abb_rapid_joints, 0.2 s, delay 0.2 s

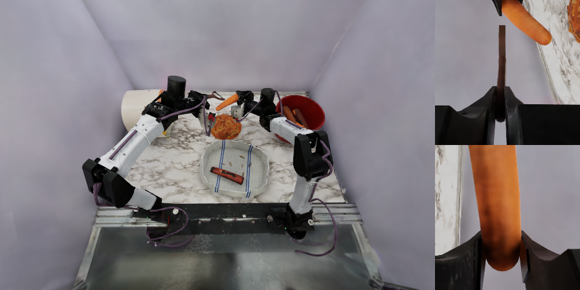R joints 20 115 81 21 -36 -90, 536 -39 217, 54 82 -19, 23 6 97, 36. L joints -22 84 82 -25 25 97, 412 99 319, 59 -68 -44, -35 28 -90, 10. Camera -110 16 853, 49 3 -87, 7 -100 0
T_ROB_R: MoveAbsJ [19.5,114.9,81.0,20.5,-36.4,-89.7], vmax, fine, tool0;
T_ROB_R: g_MoveTo 36.2;
T_ROB_L: MoveAbsJ [-22.2,84.4,81.8,-25.4,24.6,97.3], vmax, fine, tool0;
T_ROB_L: g_MoveTo 9.7;

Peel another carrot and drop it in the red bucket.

T_ROB_R: MoveAbsJ [18.7,114.6,82.5,26.9,-34.8,-89.5], vmax, fine, tool0;
T_ROB_R: g_MoveTo 0.0;
T_ROB_L: MoveAbsJ [-23.3,84.1,81.6,-21.5,21.1,98.1], vmax, fine, tool0;
T_ROB_L: g_MoveTo 0.0;
